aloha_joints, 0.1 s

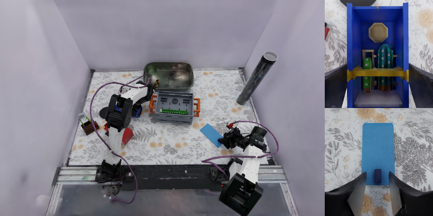R joints -35 43 21 -44 -54 -60, 183 -286 69, 65 53 -54, 63 -78 0, 40. L joints -23 128 99 -74 -49 -107, 399 254 45, 14 75 -64, 98 -19 -1, 93. Camera -196 38 975, 54 1 -84, 0 -100 -1
[-0.398, 2.234, 1.719, -1.284, -0.849, -1.862, 0.99, -0.604, 0.745, 0.359, -0.767, -0.946, -1.055, 0.42]

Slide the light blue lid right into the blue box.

[-0.398, 2.234, 1.719, -1.282, -0.849, -1.862, 1.00, -0.604, 0.745, 0.359, -0.767, -0.946, -1.055, 0.43]
